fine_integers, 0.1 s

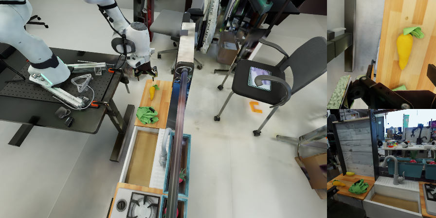R 505 124 133, -1 0 -100, 98 18 -1, 85. Camera 738 -485 817, -10 52 -85, 98 20 0
50483,12388,13329,-20014,-24131,50,8480

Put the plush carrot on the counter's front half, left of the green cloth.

50882,12438,13115,-20053,-24186,-35,8479
